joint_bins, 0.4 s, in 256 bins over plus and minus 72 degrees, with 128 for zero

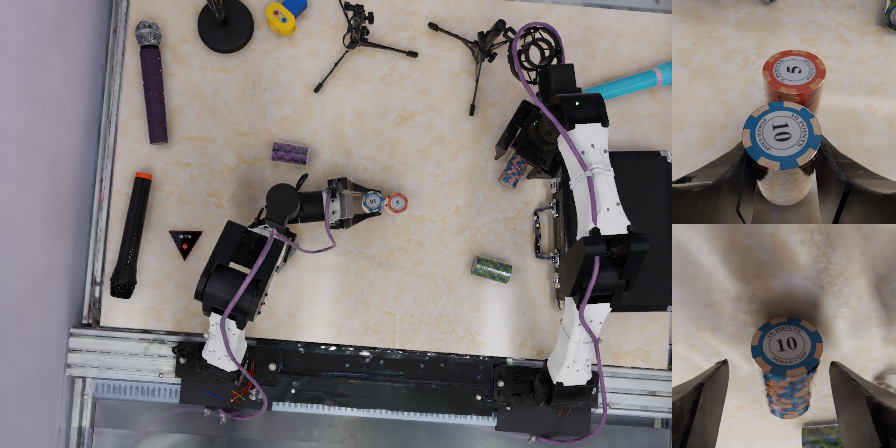R joints 8 138 121 -75 -2 34, 426 -220 28, -6 4 -100, -45 -89 -1, 66. L joints -17 122 36 80 63 6, 327 50 42, 17 -98 -7, -99 -17 0, 39. Camera 217 116 1281, 5 0 -100, 7 -100 0

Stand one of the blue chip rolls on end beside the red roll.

128 128 128 129 128 128 186 128 128 128 128 128 128 78
